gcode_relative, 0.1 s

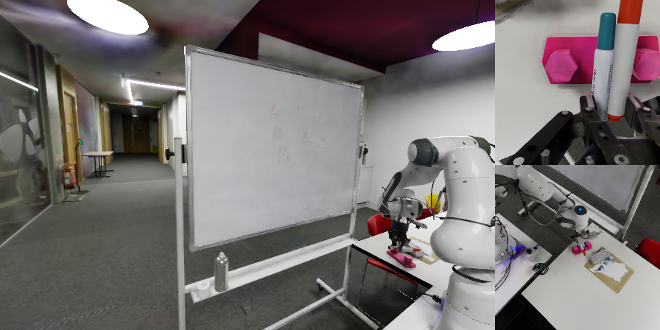R 359 -398 70, 1 0 -100, -89 46 0, 34. Camera -122 857 659, 86 -49 -14, -49 -87 3

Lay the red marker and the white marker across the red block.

G91 G1 X2.6 Y-1.3 Z-8.4 A0.0 B0.0 C0.4 S0.0
